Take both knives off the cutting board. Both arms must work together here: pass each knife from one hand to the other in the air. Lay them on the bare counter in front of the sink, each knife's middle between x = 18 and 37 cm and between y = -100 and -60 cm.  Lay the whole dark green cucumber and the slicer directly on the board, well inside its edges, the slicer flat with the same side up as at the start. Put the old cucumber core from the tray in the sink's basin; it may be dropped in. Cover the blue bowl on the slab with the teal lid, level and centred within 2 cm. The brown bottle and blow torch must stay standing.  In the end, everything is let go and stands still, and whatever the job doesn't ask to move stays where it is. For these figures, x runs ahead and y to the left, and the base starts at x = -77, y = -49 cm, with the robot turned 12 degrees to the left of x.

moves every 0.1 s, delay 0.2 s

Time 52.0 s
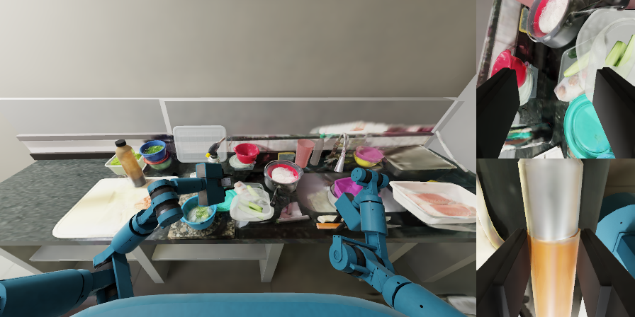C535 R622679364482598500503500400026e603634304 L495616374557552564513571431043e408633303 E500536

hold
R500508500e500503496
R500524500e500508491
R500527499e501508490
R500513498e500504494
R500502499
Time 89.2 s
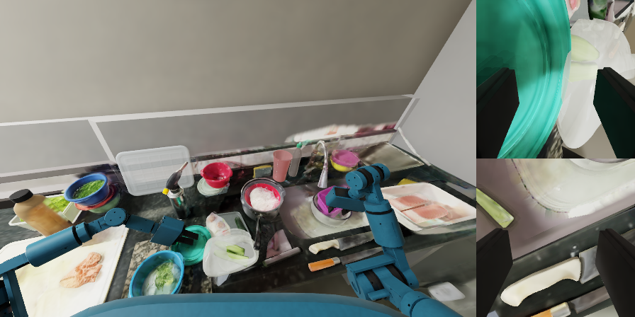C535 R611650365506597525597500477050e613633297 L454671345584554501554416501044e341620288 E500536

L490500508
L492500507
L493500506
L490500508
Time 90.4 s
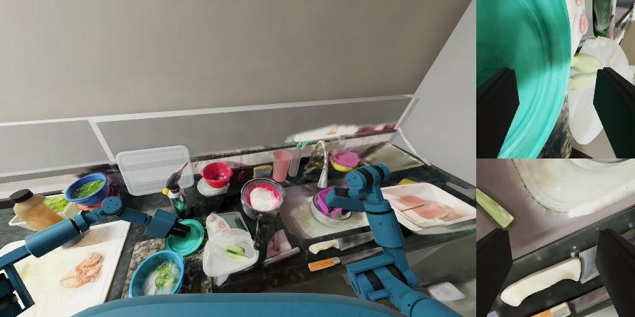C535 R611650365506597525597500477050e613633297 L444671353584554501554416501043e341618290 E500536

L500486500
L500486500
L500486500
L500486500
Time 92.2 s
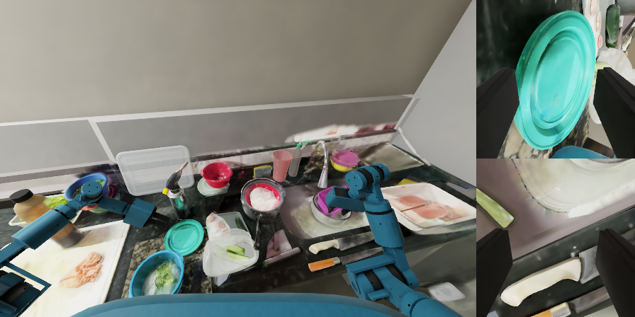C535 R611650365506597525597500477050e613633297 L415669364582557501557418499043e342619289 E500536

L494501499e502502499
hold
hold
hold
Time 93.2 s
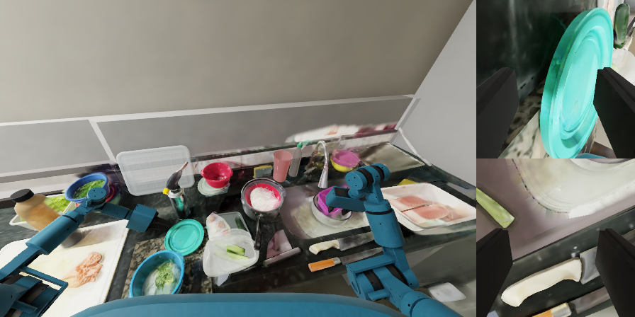C535 R611650365506597525597500477050e613633297 L420678363584555501555416500043e350626289 E500536

hold
hold
hold
L500500500500500500460
L500500500500500500460
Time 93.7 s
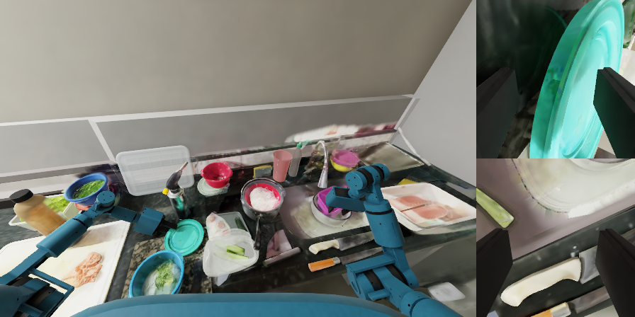C535 R611650365506597525597500477050e613633297 L425681362584555500555416500043e353628289 E500536

L500499500500500500469
L500500500500500500476
L499500500500500500477
L500500500500500500477
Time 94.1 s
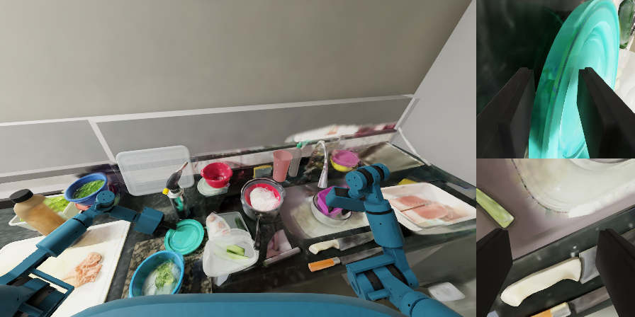C535 R611650365506597525597500477050e613633297 L425680363584554501554416500024e353628289 E500536

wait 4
L504478503500499496490e497497500
L512429505500499487490e489492499
L515396500501500481480e484488499
L509417495501501485484e487491498
L502466496501501495484e495496499
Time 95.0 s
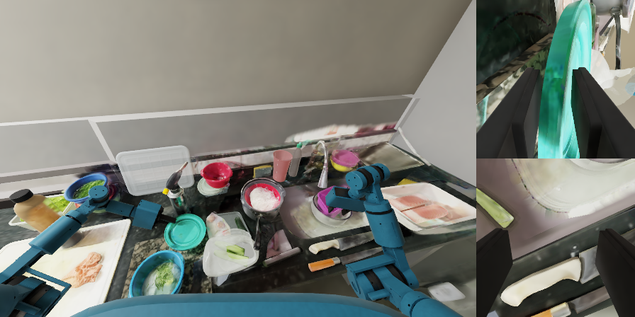C535 R611650365506597525597500477050e613633297 L428661363590543501543410501017e351626288 E500536

L500494500501500500484
hold
hold
hold
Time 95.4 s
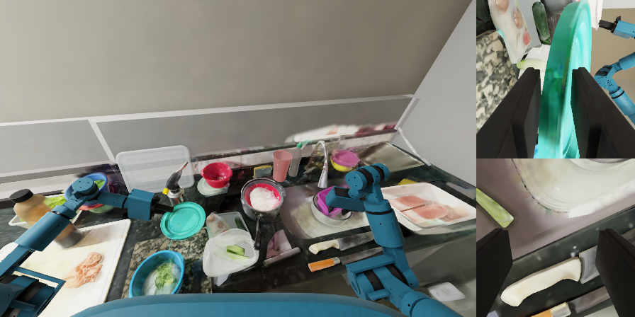C535 R611650365506597525597500477050e613633297 L430645362594535501535406500017e347624287 E500536

L495503477501508501490e493497495
L482509426504524502490e477492484
L469509394505534500490e466487475
L471505416502527499490e473487481
L486501466500510500490e488494491
L497500495
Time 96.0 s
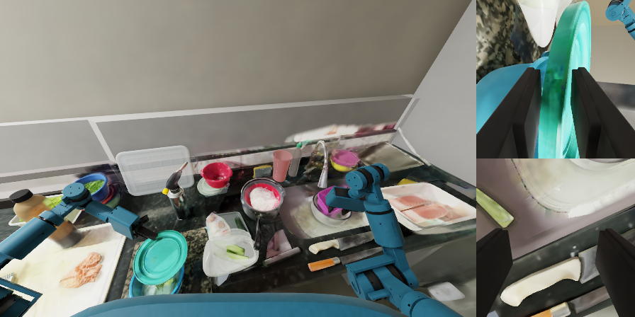C535 R611650365506597525597500477050e613633298 L421648330588536469532407483016e339621282 E500536

hold
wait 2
L500506501501500501490e502502500
L501519502503500502490e505506499
L501521501503500502490e506507498
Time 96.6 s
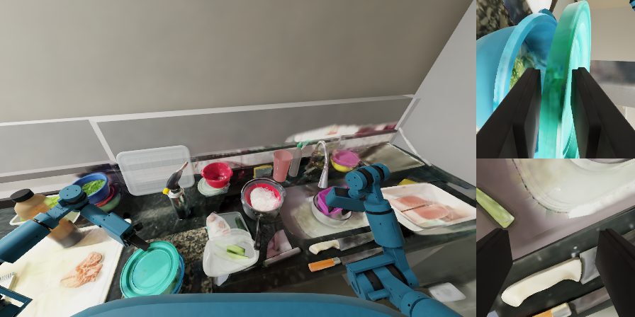C535 R611650365506597525597500477050e613633297 L419649325586536464531407480016e337620280 E500536

L501509500e503503499
hold
hold
hold
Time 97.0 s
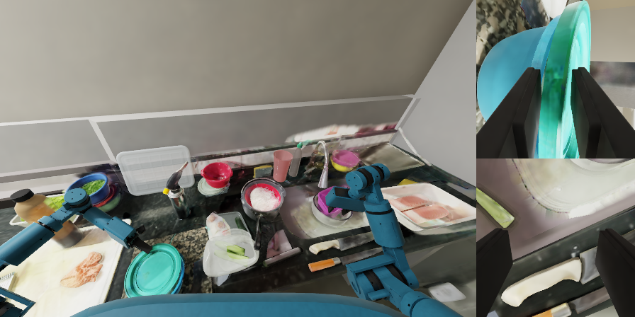C535 R611650365506597525597500477050e613633297 L419655326585539466533408478016e338622279 E500536

hold
L500500500500500500531
L500500500500500500531
L500500500500500500522
L500500500500500500507
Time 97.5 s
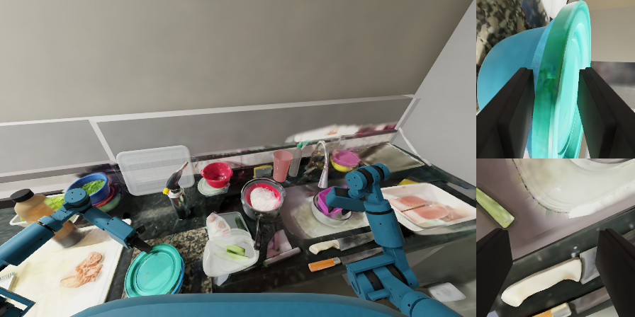C535 R611650365506597525597500477050e613633297 L419655326585539466533408478032e338622279 E500536

hold
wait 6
L496498505
L492497509
L492497511
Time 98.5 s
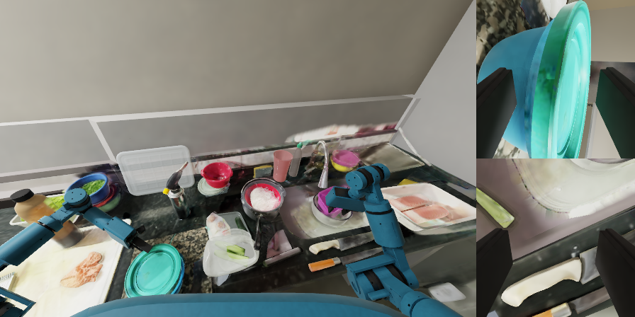C535 R611650365506597525597500477050e613633297 L419655326585539466533408478047e338622280 E500536

L495498508
L498493503
L499488501
L499486501
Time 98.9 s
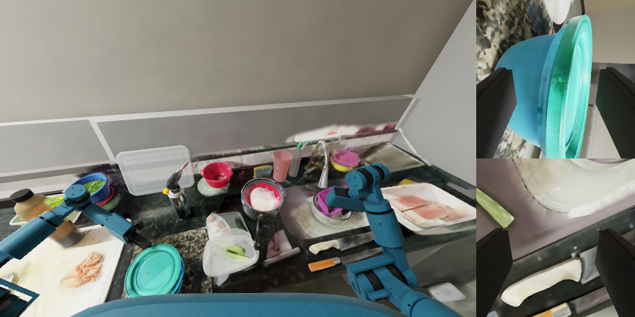C535 R611650365506597525597500477050e613633297 L416654329585539466533408478047e338620282 E500536

L499489501
L503496497
L508502492
L508503491
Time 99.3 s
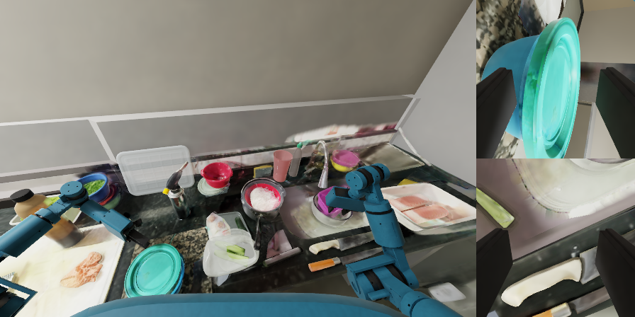C535 R611650365506597525597500477050e613633297 L416649329585539466533408477047e337619283 E500536

L507502491
L508503491
L506503494
L502501497
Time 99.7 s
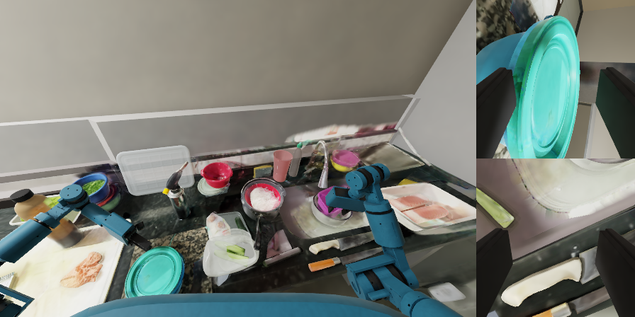C535 R611650365506597525597500477050e613633297 L420650326586539466533408477047e337620280 E500536

hold
L497495503
L495490506
L494489507
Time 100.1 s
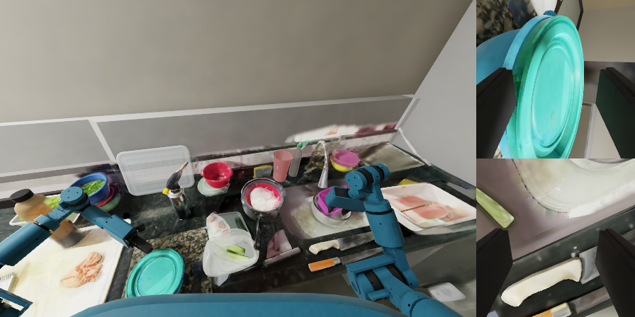C535 R611650365506597525597500477050e613633297 L421650325585539466533408477047e337621279 E500536

L495490506
L496488504
L497487503
L497487503
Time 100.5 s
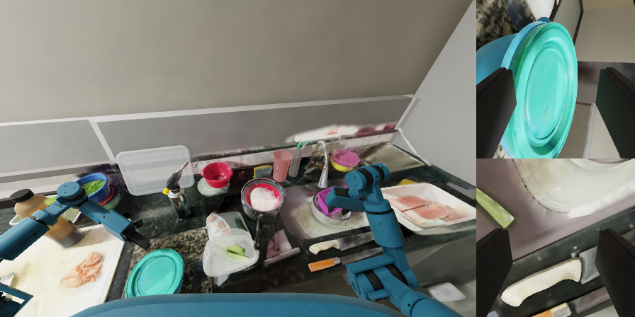C535 R611650365506597525597500477050e613633297 L419646327585539466533408477047e336619281 E500536

L497486504
L497486504
L497486503
L498492502
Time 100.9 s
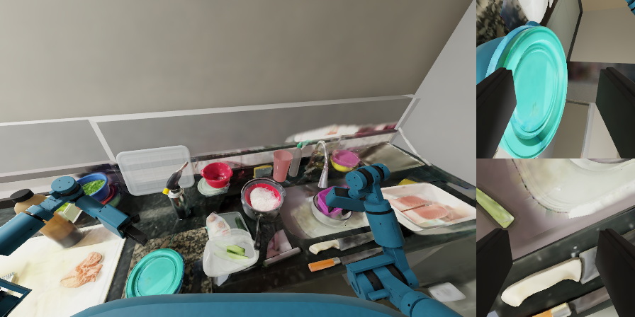C535 R611650365506597525597500477050e613633297 L417641329585539466533408478047e335616283 E500536

L499498501
hold
hold
hold
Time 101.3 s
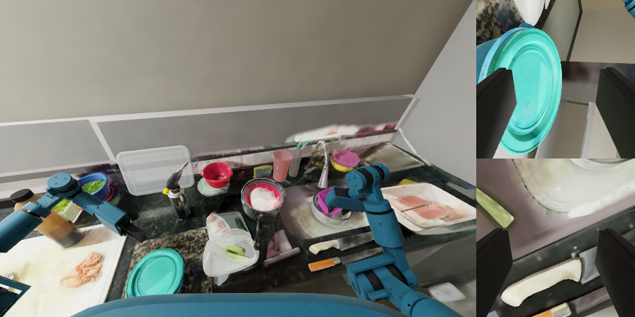C535 R611650365506597525597500477050e613633297 L417638329585539466533408477047e334615284 E500536

L502502501499500502500e500499501
L507507504498498505500e502499504
L513513508497496509500e503499506
L518518511497495512500e505498510
L522520514497493514500e506497513
L526520517498491515500e507496515
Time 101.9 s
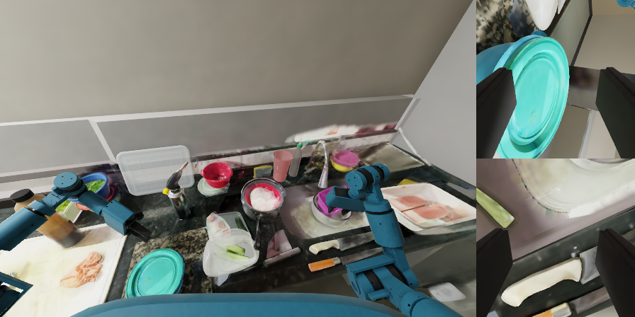C535 R611650365506597525597500477050e613633297 L421642332582547468544412483047e335614286 E500536

L529518519500490515500e509495517
L531513519501490513500e510495518
L532508519502490510500e510494518
L533502518503490507500e510494517
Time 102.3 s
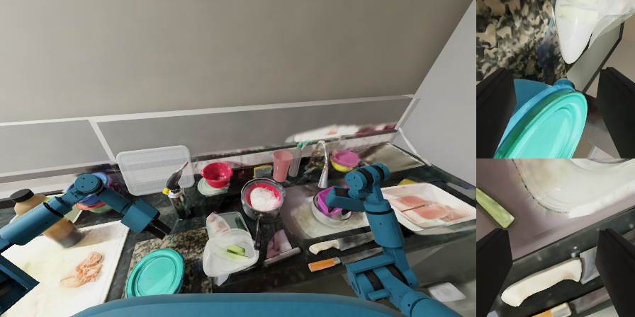C535 R611650365506597525597500477050e613633297 L432651340574564479565424494047e339612292 E500536

L533497515505491504500e509494515
L532494511505493502500e508495513
L527493507503494501500e508495512
L521492504502496500500e506496509
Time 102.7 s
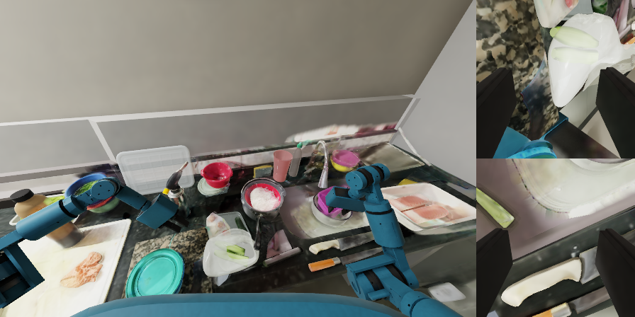C535 R611650365506597525597500477050e613633297 L447651348569572494572431501047e342610299 E500536

L512495502e504498505
L504498501e501499501
hold
hold
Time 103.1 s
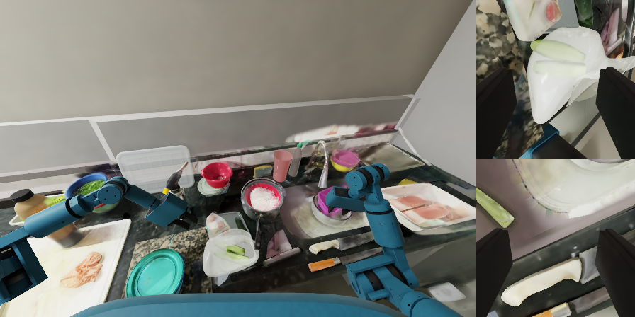C535 R611650365506597525597500477050e613633297 L454649349569572499572431503047e345609303 E500536

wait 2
L503502502501499501500e503503500
L509508508500498503500e514509505
L517516514499496506500e530515511
L526521519498494508500e544519515
L533522522498492510500e556521517
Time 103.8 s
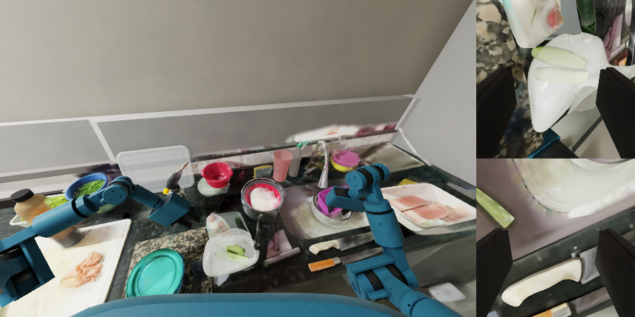C535 R611650365506597525597500477050e613633297 L457652352566575501575434505047e351612305 E500536

L539519523499490511500e565519517
L543514521499489511500e571515515
L544508519500488512500e575510512
L543500516501488511500e573505509
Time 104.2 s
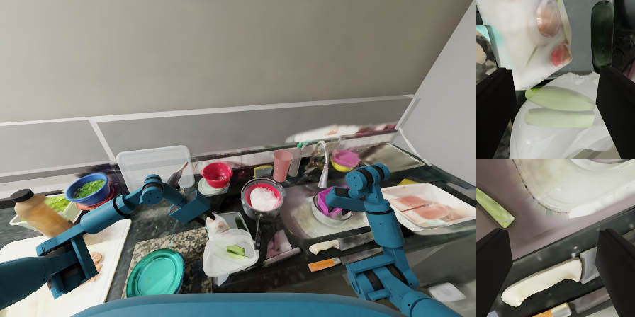C535 R611650365506597525597500477050e613633297 L470661362552585508583447518047e375620311 E500536

L540494511501488509500e566500505
L534491508502489507500e556497502
L525490505502492505500e542496500
L515492502501496503500e525497499
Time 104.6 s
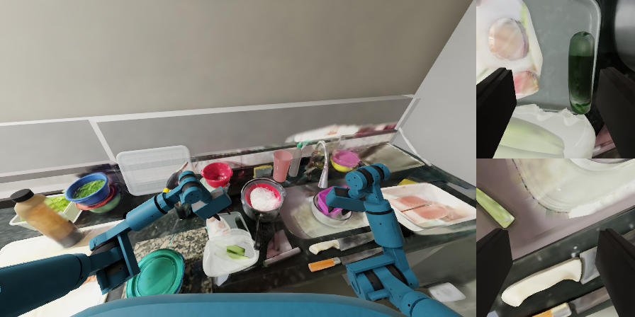C535 R611650365506597525597500477050e613633297 L486662369535592518585461535047e403622315 E500536

L507497500e510498500
L502499500
hold
hold
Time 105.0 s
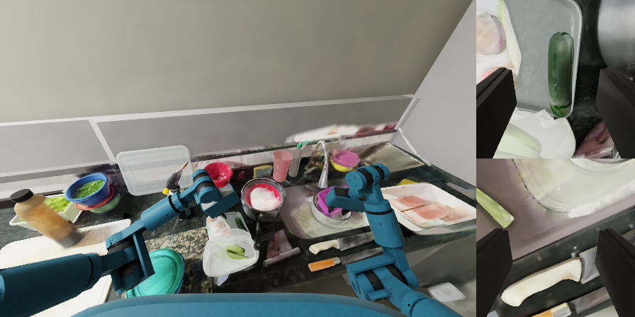C535 R611650365506597525597500477050e613633297 L492659370530593521585464539047e414621314 E500536

hold
L507508500e506503496
L524526501500499500500e521507489
L535537499e531509485
L528529496e525507487
L512512496e510503494
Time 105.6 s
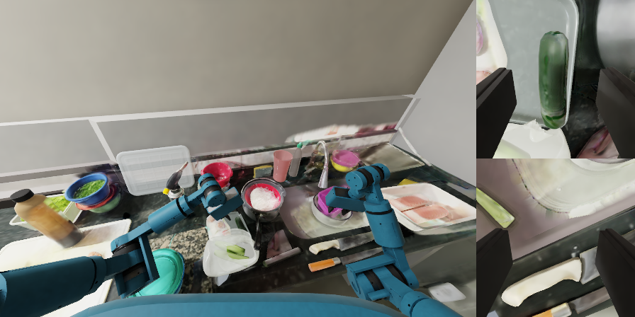C535 R611650365506597525597500477050e613633297 L498667371530593522584464540047e419622312 E500536

L502502498
hold
hold
hold
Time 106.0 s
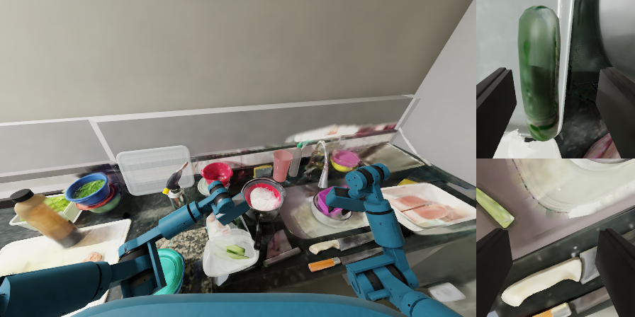C534 R611650365506597525597500477050e613633297 L503672370529593521585464540047e424624309 E500536

L501511501e500504496
L502532501e501509491
L501536498e500510490
L500518497e500505494
L499504499
hold
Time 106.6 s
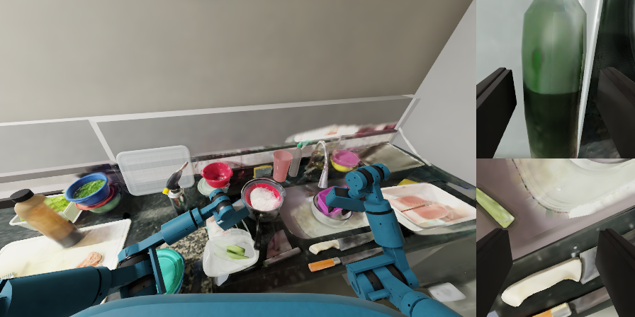C534 R611650365506597525597500477050e613633297 L504683370530593521584464540047e425626307 E500536

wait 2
L500499500500500500495
L500499500500500500495
L500500500500500500491
L500500500500500500491
